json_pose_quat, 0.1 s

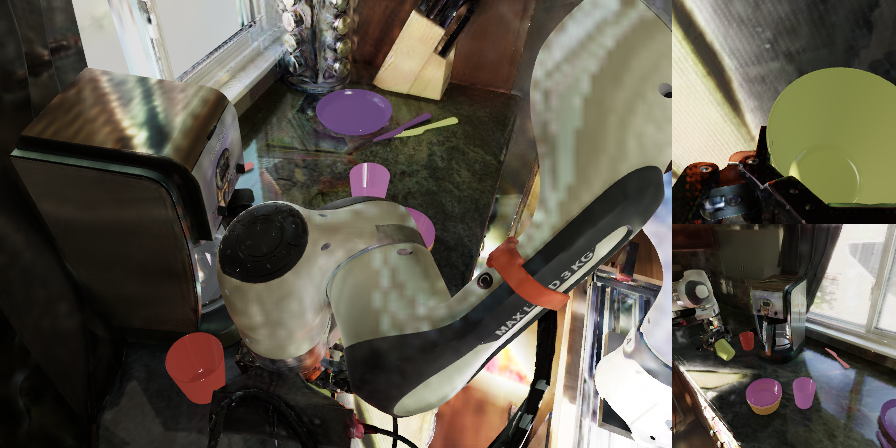R 446 275 76, 3 -17 -98, 97 25 -1, 73. Camera 279 547 684, 29 -65 -70, -91 -41 0
{"arm": {"position": [0.446, 0.275, 0.076], "rotation": [0.066, 0.608, 0.789, -0.058], "gripper": 0.073}}

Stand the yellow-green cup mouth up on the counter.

{"arm": {"position": [0.441, 0.286, 0.075], "rotation": [-0.024, 0.607, 0.794, 0.018], "gripper": 0.033}}
